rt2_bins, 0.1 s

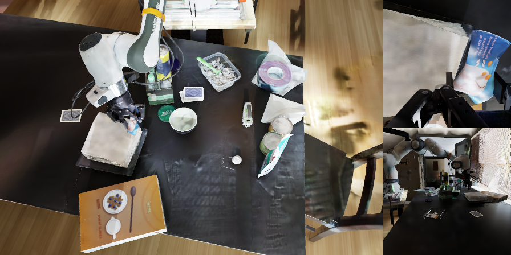R 759 -255 138, 26 17 -95, -4 99 16, 50. Camera 1186 -33 950, -46 0 -89, -1 100 0

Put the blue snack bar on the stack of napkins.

0 132 118 131 127 122 120 228
